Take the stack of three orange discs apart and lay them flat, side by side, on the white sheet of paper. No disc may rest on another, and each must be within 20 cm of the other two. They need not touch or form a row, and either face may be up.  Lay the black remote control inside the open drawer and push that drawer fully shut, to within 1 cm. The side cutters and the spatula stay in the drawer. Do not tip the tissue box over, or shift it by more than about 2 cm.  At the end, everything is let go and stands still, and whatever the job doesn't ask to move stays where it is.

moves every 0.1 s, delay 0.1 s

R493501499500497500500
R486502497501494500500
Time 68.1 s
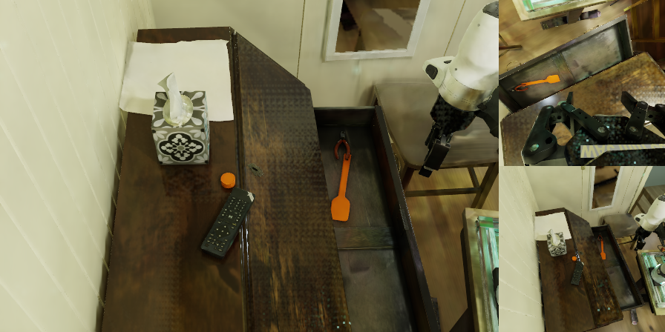C552 R585715415487599491465487407088e705656375

R471504495501487500500
R459505493502482499500
R464503495502485499500
R459503496501484499500
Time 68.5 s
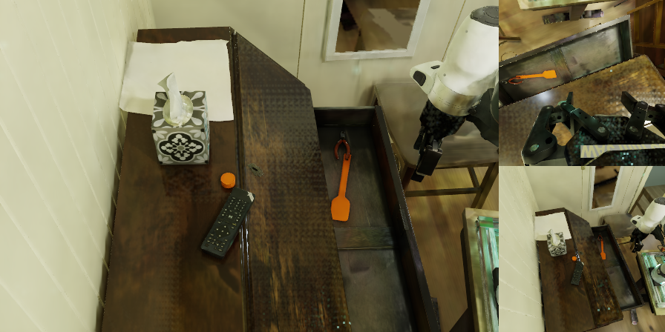C552 R579717413488599491475488404088e701653378

R456503496502482499500
R461501497501483499500
R457501496501482499500
R454502496501481499500
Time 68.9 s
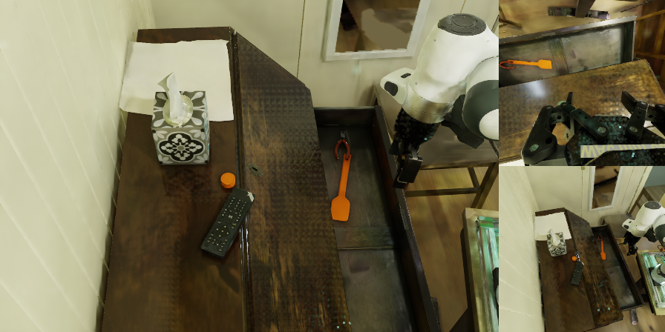C552 R568719411490599492491491401088e691649382

R459501497501483499500
R456502496501482499500
R452502495501481499500
R458501496500483500500
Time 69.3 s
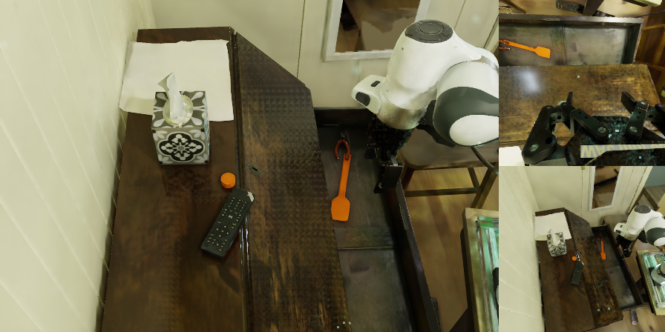C552 R558721410492599493508493401088e679646385

R455502495500482500500
R452502495500481500500
R458501496500483500500
R454502495500483499500
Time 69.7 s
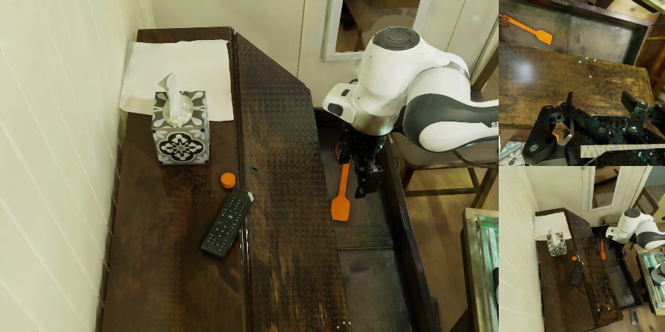C552 R546723408494600493526495403088e668645386

R451503495500481499500
R457501495500483499500
R454502495501482499500
R453502494501481499500
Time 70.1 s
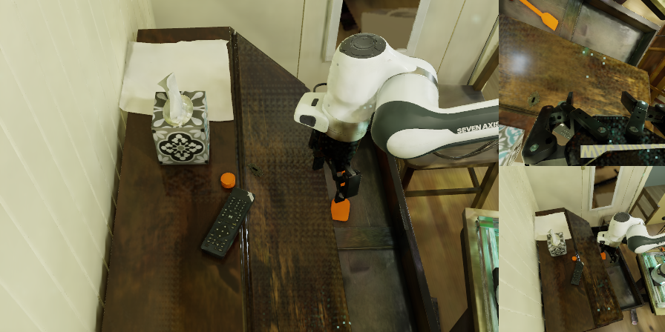C552 R535725406496600494542497409088e655645387

R459501495500483499500
R457502494500482499500
R455502493500481498500
R461500494500484498500
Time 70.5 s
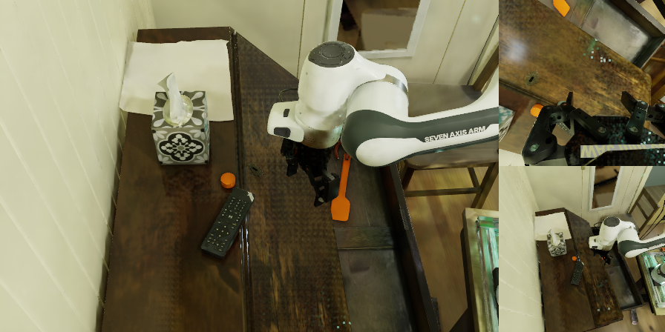C552 R523727405496600496557499418088e644647387

R457501492501483498495
R454502492501481498495
R460501492500483498495
R457502491500482498500
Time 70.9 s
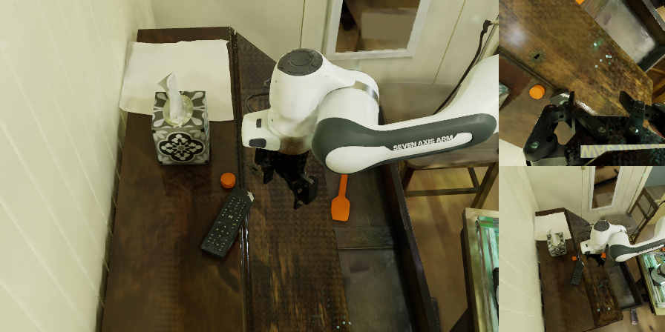C552 R512728404497600497570500429083e632651386

R456502492501482498500
R459500492501483498500
R462500493500484498500
R467500495500486498500
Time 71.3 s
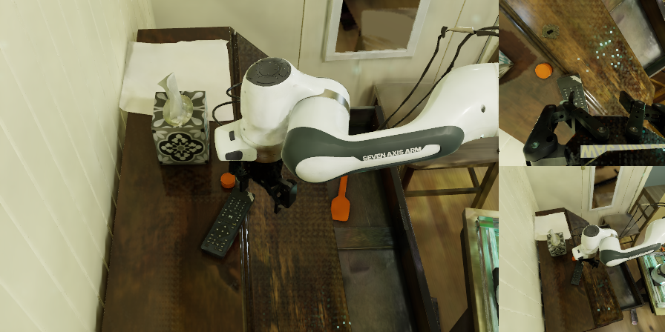C552 R501730401499600499581500441083e621657385

R471499497500488499500
R475498498500490499500
R480497498499492499500
R485497499499494499500
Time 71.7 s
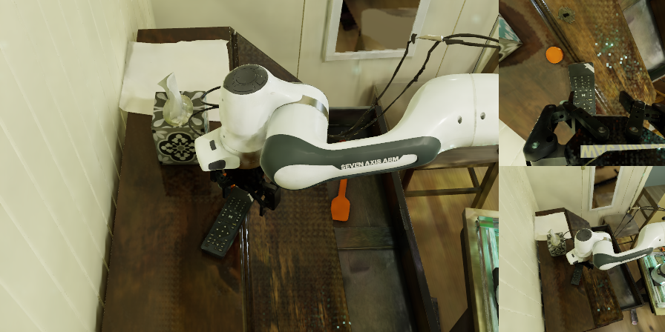C552 R493731400499600500587501451083e613662385

R487497500499495499500
R488497500499495499500
R488497500499494499500
R488497499499494499500
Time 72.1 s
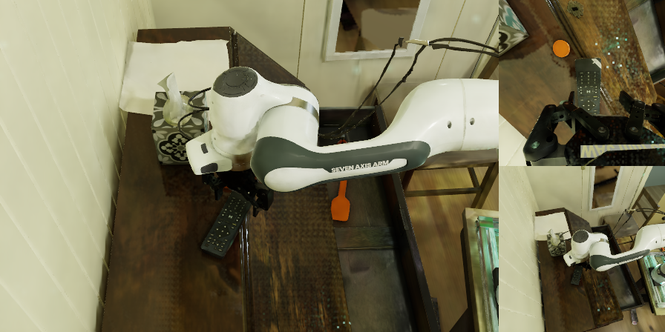C552 R490732400500600501589501455083e610665385

R490497500499496499500
R493497501499497499500
R496496501
R498496501
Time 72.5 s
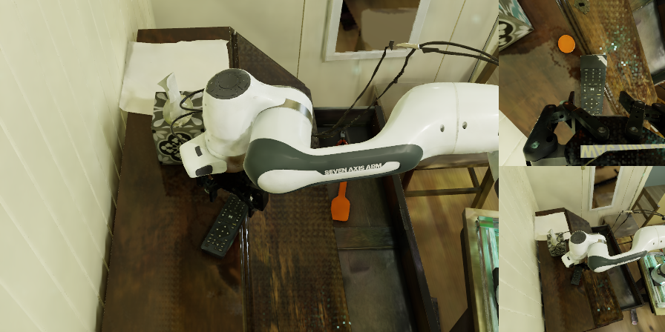C552 R488732399500600501591501458083e607668385

R499495501
R499495501
R499496501
R499498501
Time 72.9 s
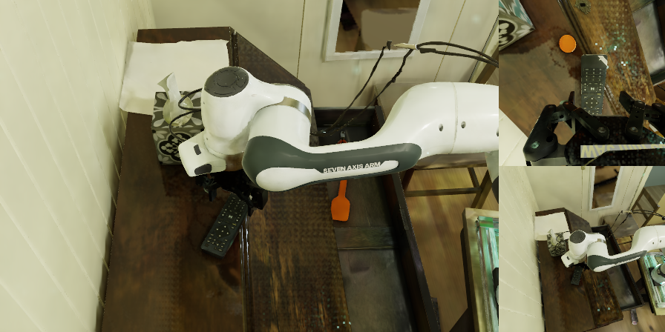C552 R487731399500600501591500459083e607668385

hold
hold
hold
hold
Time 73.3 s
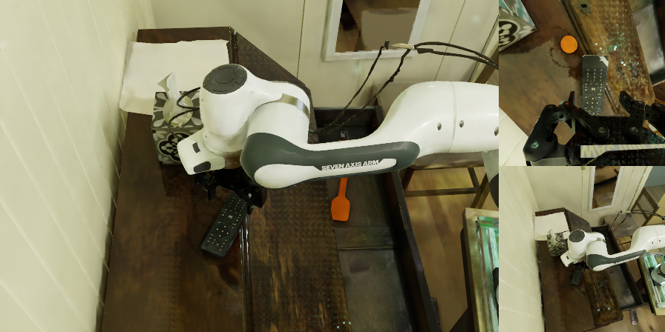C552 R487731400501600500591499459083e606669386

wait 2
R499509496500501500500
R496518493500502500500
R495529492
R494536492500504501500
R496529494500504501500
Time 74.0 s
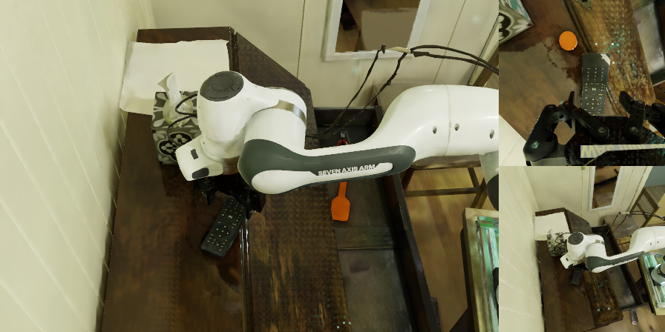C552 R486735399502600500591498460083e605670386

R498526495500504501495
R500522496500503502495
R500515496500503502500
R501510496500503502460
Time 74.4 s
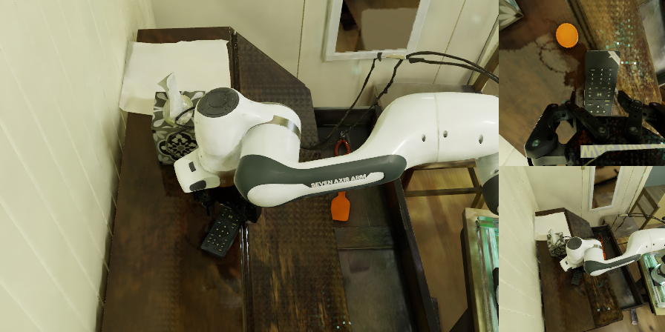C552 R485743398502600500591498459078e604671386

R501505496500503502460
R501502496500503502460
R501501496501503502460
R502501497501502502460
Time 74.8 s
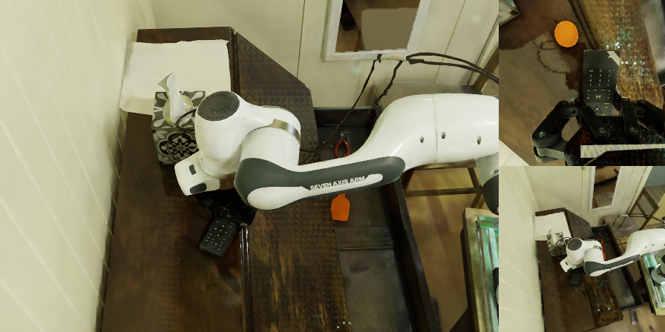C552 R485745398502600499591498458053e604671386

R503501497501502501460
R504501498501501500460
R504501499
R504501500
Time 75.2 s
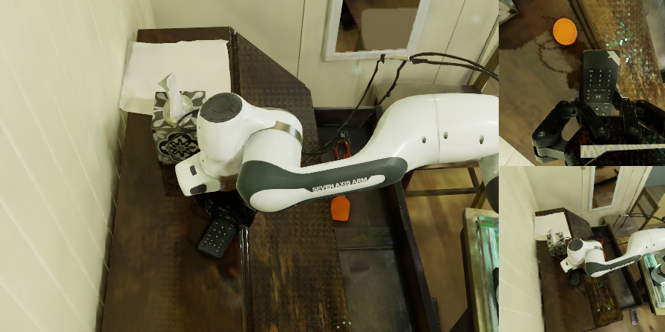C552 R485744397500600499590500457053e604670385

R503501501
R502501502
R501494503
R501486503
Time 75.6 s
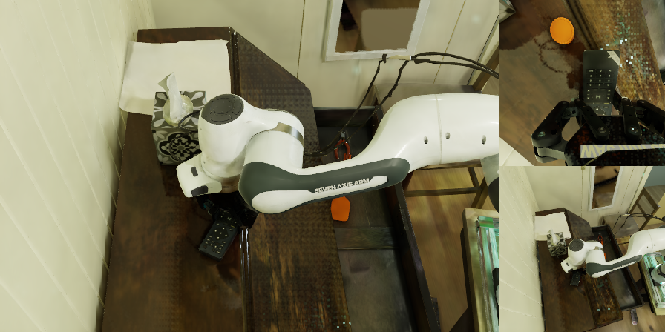C552 R485744396500600500590500456053e605670385

R501480503
R501474503
R499475503
R498480503
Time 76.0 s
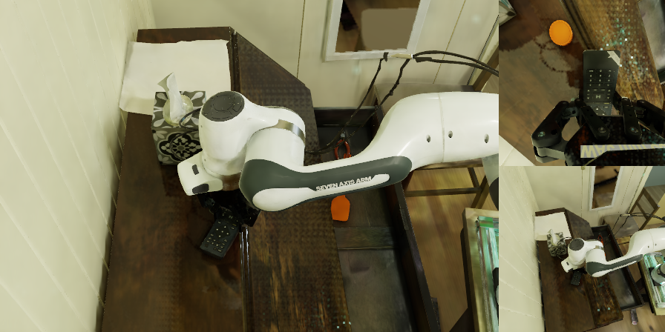C552 R486742396501600499590499456053e606669385

R497486503
R497490503
R496491503
R496491503
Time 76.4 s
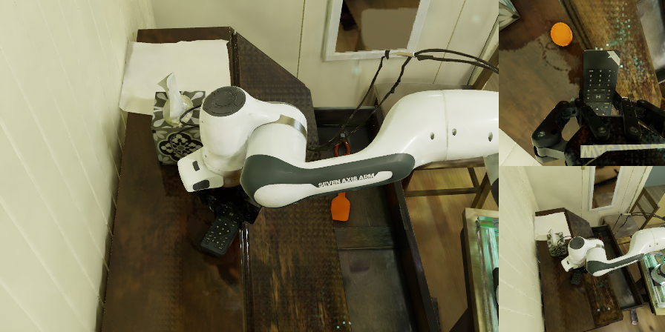C552 R487740396501600499590499456053e606669385

R495492503
R495495503
R495499503
R496502503
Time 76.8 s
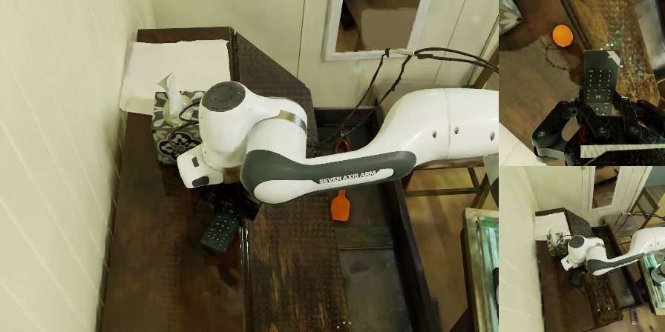C552 R487737397501600500590499456053e606669385

R497503502
R498502501
hold
hold
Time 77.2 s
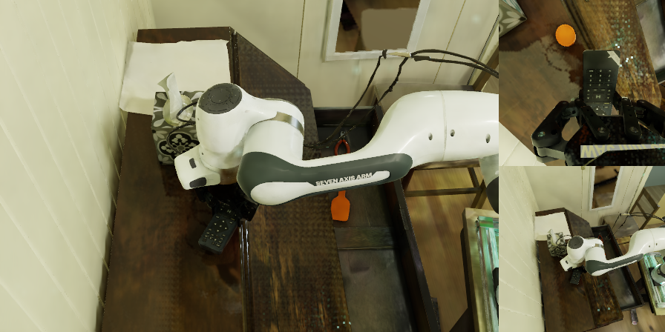C552 R485738397501600500590499457053e605670385

R501498501
R502499501
R502499500
hold
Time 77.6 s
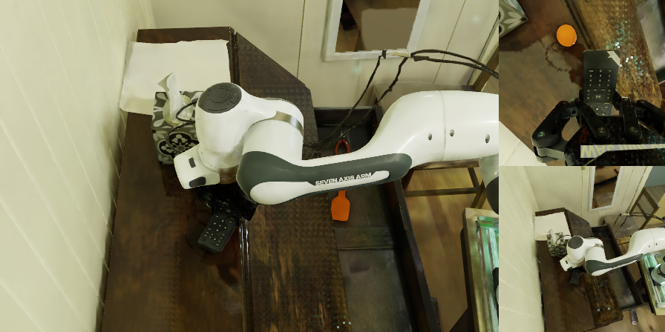C552 R485738397501600501590499457053e605670385

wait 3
R512498500499499500490
R522497500499498500490
R536499501499496500490
R546501502499494501490
R550503501499493502490
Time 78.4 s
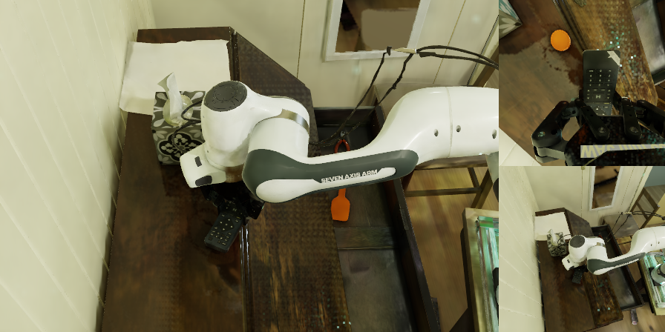C552 R490738398502600500590498457053e608667385

R553512500500492502490
R554520498500492502490
R553526497500491502490
R541521496499493502490
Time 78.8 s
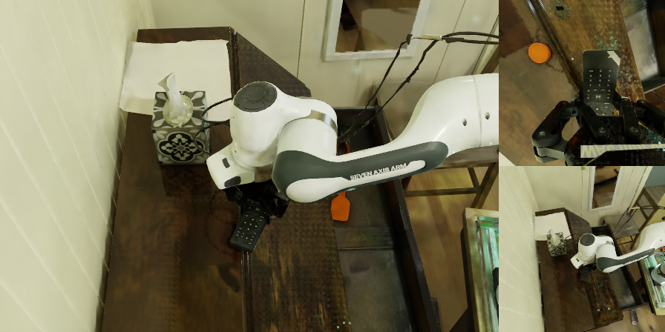C552 R502740399502600500593498463053e619658385

R539523497499493502490
R538525498500493502490
R541530498500493502490
R532523498500494503490
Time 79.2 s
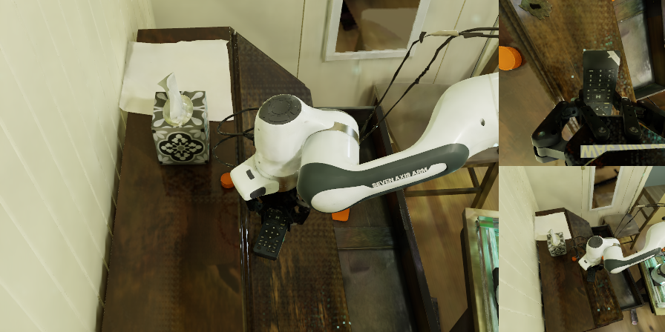C552 R512748398503600500595497468053e627653385

R533522498500494503490
R535523498500494503490
R539526499500493503490
R531520499500494503490
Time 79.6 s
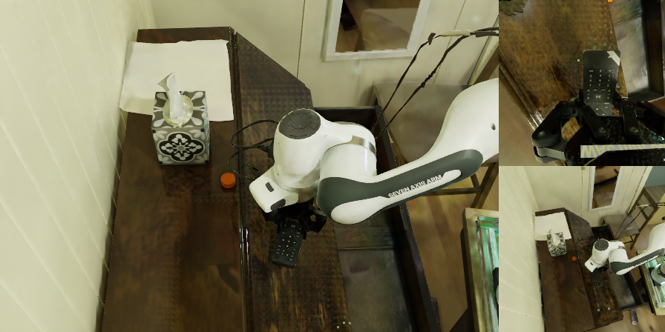C552 R521756398503600500596497473053e632651385

R532521500500494503490
R534522500500494503490
R538526500500493503490
R531519501499495503490
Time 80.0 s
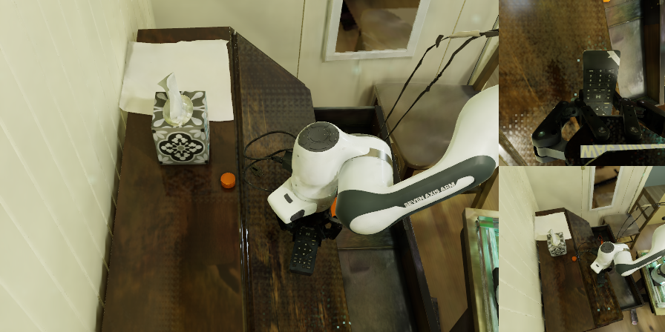C552 R530763397503600500597497478053e637649385

R532520501499495503490
R533521501500494503490
R537525501500494503490
R530519501500495503490
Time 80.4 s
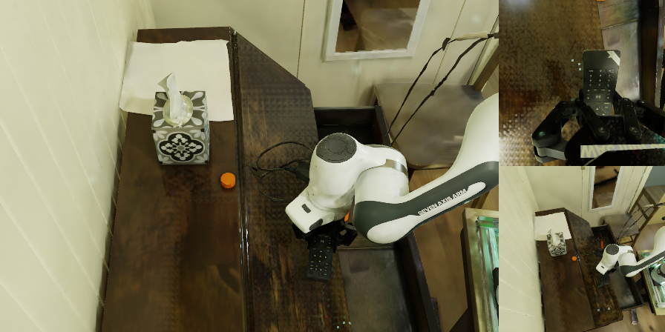C552 R539771397503600500598497482053e641648385

R531519502500495503490
R533520502500494504490
R537524503500493504490
R530518503500495503490
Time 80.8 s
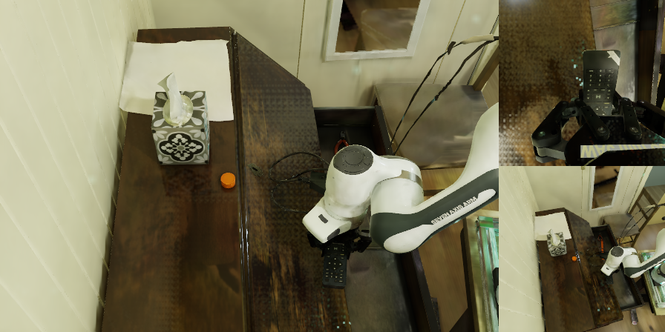C552 R547778397503600500599497487053e644647385

R531519503500495503490
R532520503500494503490
R536524503500494503490
R529517503500495503490
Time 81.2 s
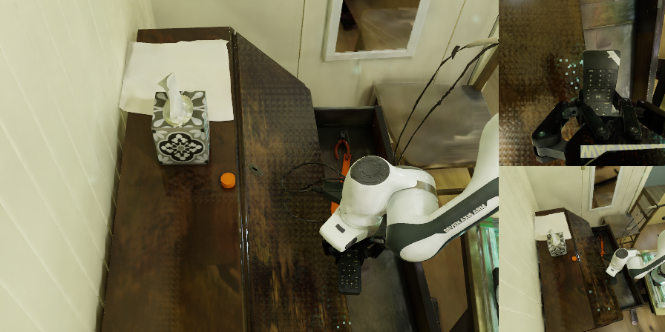C552 R556786396503600500600497492053e646647385

R530518504500495503490
R531519504500495504490
R535524505500494504490
R528518505500495503490
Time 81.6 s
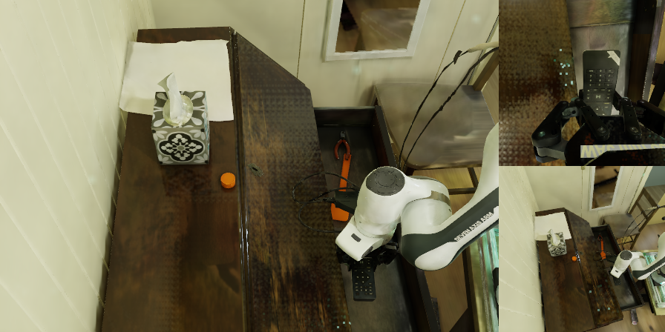C552 R565794396503600500600497497053e646647386

R526522505500496503490
R523526505500496503490
R524534506500496503490
R519529506500497502490
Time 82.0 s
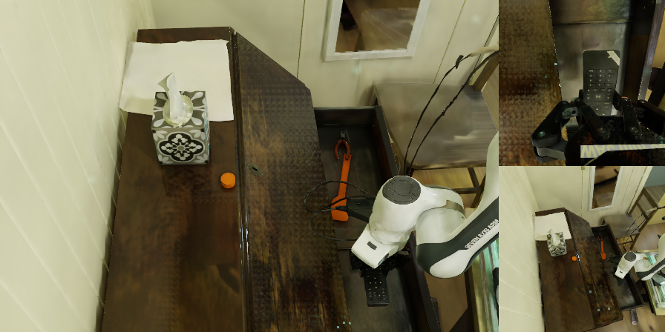C552 R573801396502600500600498502053e645647386

R514534506
R509538506
R507545505499499502490
R505537504
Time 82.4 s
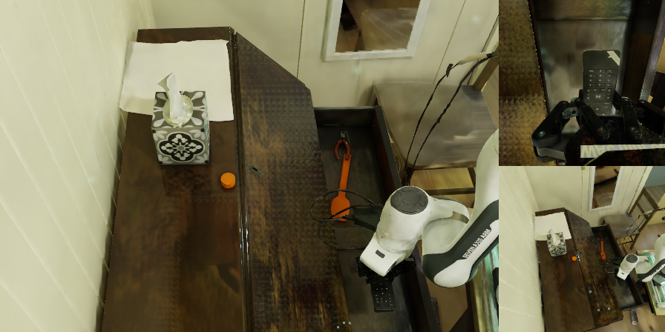C552 R577810396501600500600499504053e637649386

R503540504
R499540505
R496540506
R496535506
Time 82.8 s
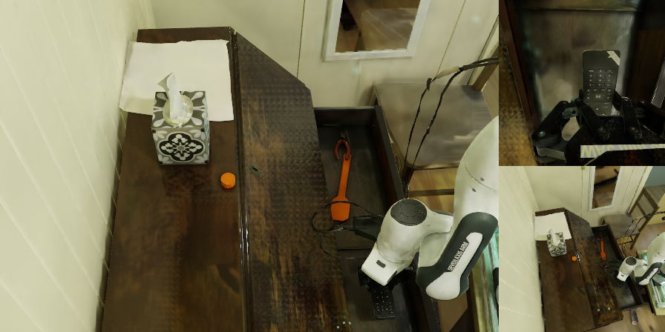C552 R579821396501600500600499506053e625655387

R496532506
R495527506
R495522505
R496519505
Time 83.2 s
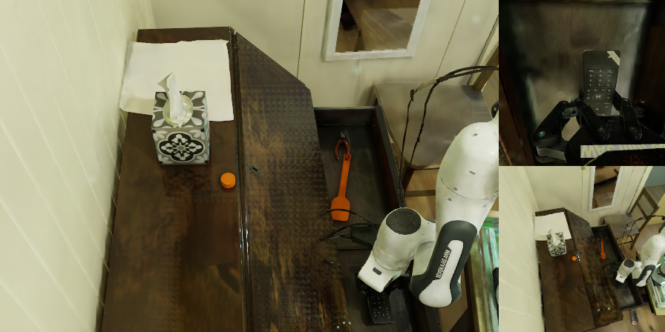C552 R579830396502600500600498506053e615662390

R497514505
R497512506
R497511506
R497511506
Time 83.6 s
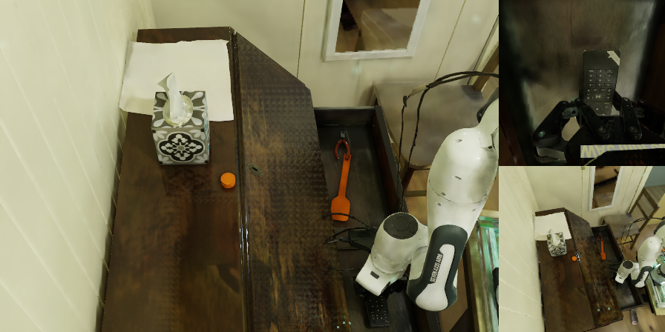C552 R579834396502600499600498505053e610665391

R498511506
R498509505
R499506505501501502523
R498504505501501502523
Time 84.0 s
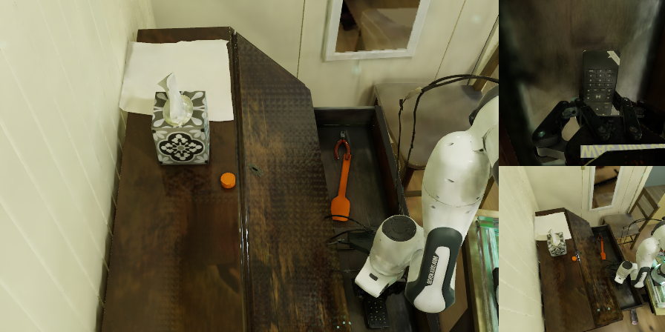C552 R579836396502600499600498505053e608668392

R498502505501501502523
R499501505501501501515
R499501505501501501506
R500501505
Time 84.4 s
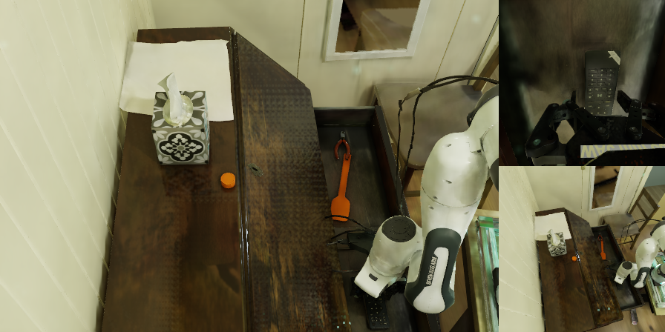C552 R578837396501600500600499505076e607668392

R500501504
R501501502
hold
hold
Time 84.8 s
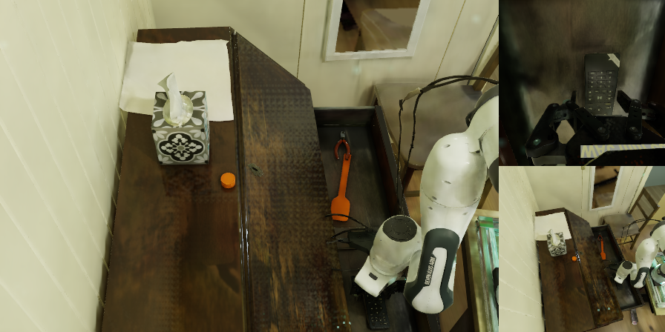C552 R578837397501600500600499504076e607668392

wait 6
R500489500
R500479500
R500459500499505501500
R502441500499511501500
R505426499498518501500
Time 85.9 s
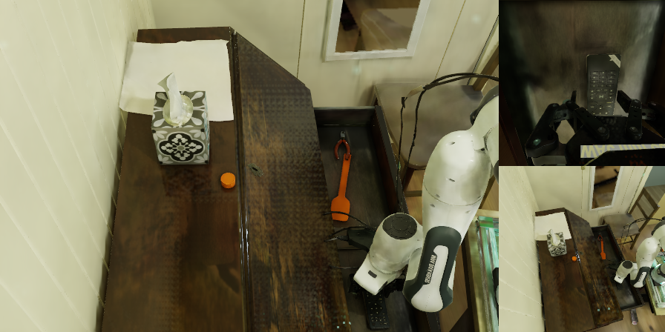C552 R577834397500600500600500503076e611665391

R507417498498523501500
R504416497497526501495
R500418496497527502495
R491426500497526502495
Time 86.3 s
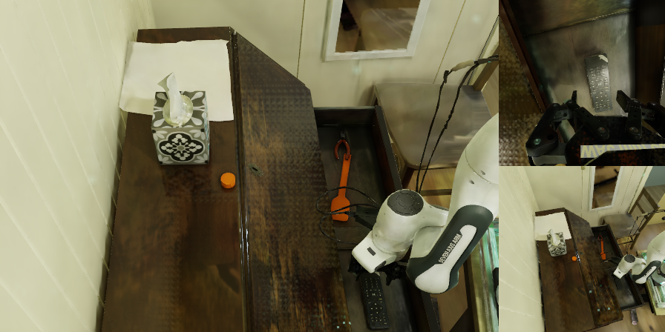C552 R574814399498600499598502481073e630653387

R483432505498527501500
R473440511498527501500
R464446515498527501500
R457450521498527500500
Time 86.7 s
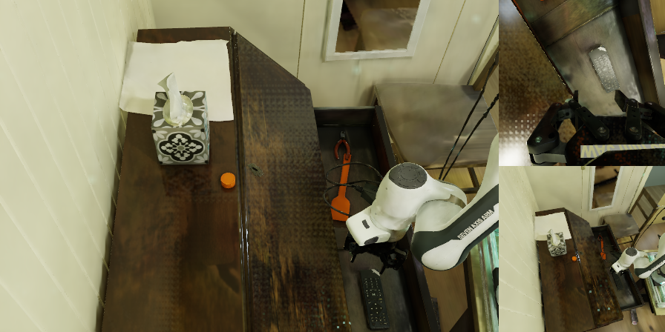C552 R566795400494600496590504457069e648646386

R455453524499527499500
R453454525499528499494
R452454525499528499494
R452456525499528499494
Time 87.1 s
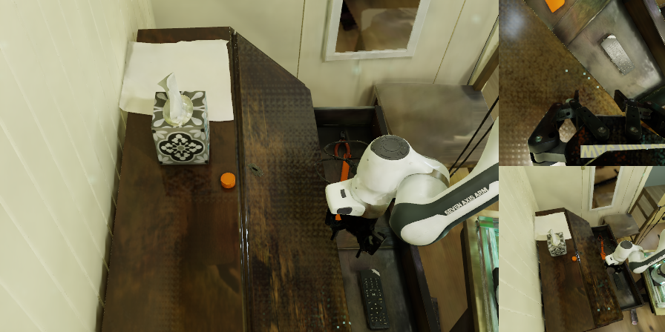C552 R552780405489599495575505434065e651646386

R451458526499528498500
R450460526499528498500
R449461526499528498500
R448462527499528497500
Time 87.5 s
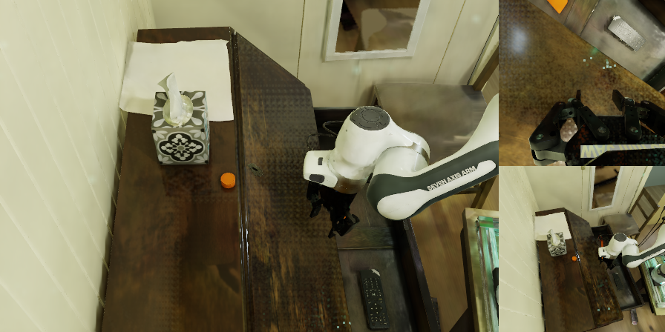C552 R537766411485599495555504417061e648646387

R448462527499528497500
R447462528500528497495
R447462528500528497495
R447461529500528497494
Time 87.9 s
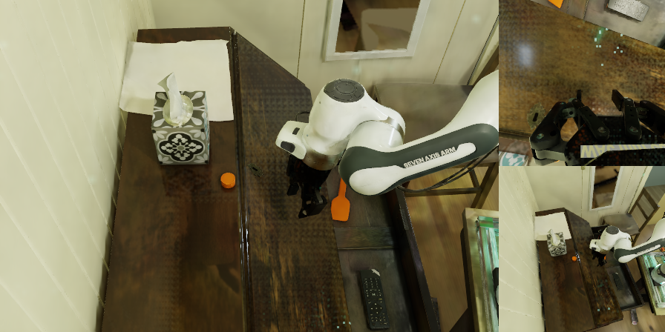C552 R521752416483598496531502405058e641648388

R447461529500528497500
R446461530500529498500
R445462531500529498500
R446474524501523497500
